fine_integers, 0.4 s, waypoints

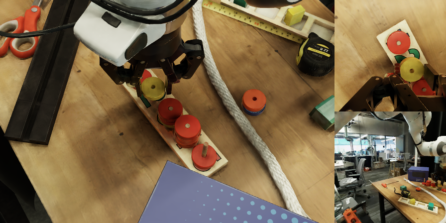R 716 -102 51, -1 -1 -100, -81 58 0, 36. Camera 911 149 571, -31 -35 -88, -75 66 0
71574,-10183,5146,14284,-27872,119,3571

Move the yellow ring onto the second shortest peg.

71420,-10022,5052,14314,-27934,5,27
